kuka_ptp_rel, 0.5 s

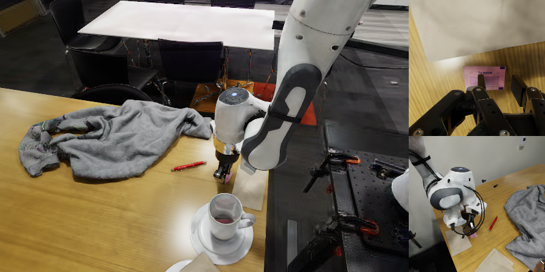R joints -6 44 1 -126 -5 171 14, 514 -37 25, 0 0 -100, 25 97 0, 37. Camera 477 406 696, 16 -67 -73, -97 -23 -1

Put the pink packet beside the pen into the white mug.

PTP_REL {A1 0.56, A2 2.44, A3 -0.02, A4 2.51, A5 0.04, A6 -0.05, A7 0.50}
GRIP(37.3)
